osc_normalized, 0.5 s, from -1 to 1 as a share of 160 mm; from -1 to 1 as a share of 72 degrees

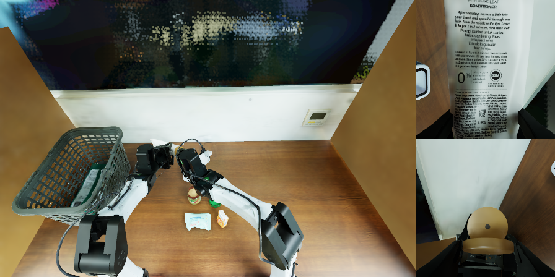R 438 114 275, 83 41 -37, -31 -19 -93, 45. L 502 177 244, 88 -33 -33, 39 13 91, 50. Camera -48 -7 894, 69 1 -73, 0 -100 -2

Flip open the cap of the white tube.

[-0.034, 0.054, 0.005, -0.073, -0.042, -0.203, 0.31, 0.000, 0.006, 0.002, 0.002, 0.000, 0.003, 0.23]
